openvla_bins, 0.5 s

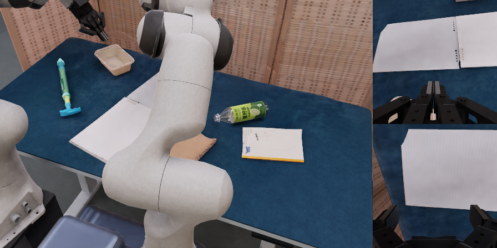R -48 -320 1364, -6 63 78, -54 63 -56, 85. L -322 -340 1356, 57 74 35, -55 66 -50, 1. Camera 884, 0 -74 -67

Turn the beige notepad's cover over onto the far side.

128 127 128 128 128 128 255 128 128 128 128 128 128 0
